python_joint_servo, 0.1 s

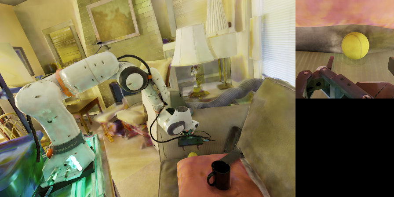R joints -5 79 8 -88 -3 174 -59, 609 53 91, 11 12 -99, -84 54 -3, 88. Camera 190 -641 801, 28 90 -33, 90 -37 -24
arm.servo_j([-0.081, 1.387, 0.142, -1.529, -0.052, 3.031, -1.022])
arm.gripper.move(0.088)

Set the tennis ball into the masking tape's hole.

arm.servo_j([-0.078, 1.414, 0.143, -1.496, -0.051, 3.024, -1.021])
